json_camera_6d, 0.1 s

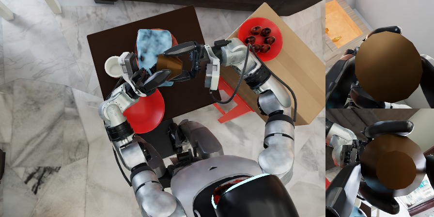R 13 -99 598, -95 24 -19, -2 -66 -75, 67. L 17 -101 594, 75 -43 -50, -20 58 -79, 65. Camera 1615, 13 -8 -99
{"right": {"position": [0.013, -0.099, 0.598], "rotation": [0.304, 0.709, -0.637, -0.022, -0.663, -0.748], "gripper": 0.067}, "left": {"position": [0.017, -0.101, 0.594], "rotation": [-0.632, -0.692, -0.349, -0.200, 0.580, -0.790], "gripper": 0.065}}

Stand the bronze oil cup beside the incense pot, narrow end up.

{"right": {"position": [0.013, -0.100, 0.597], "rotation": [0.305, 0.709, -0.636, -0.023, -0.662, -0.749], "gripper": 0.025}, "left": {"position": [0.016, -0.101, 0.594], "rotation": [-0.633, -0.691, -0.349, -0.199, 0.581, -0.789], "gripper": 0.024}}
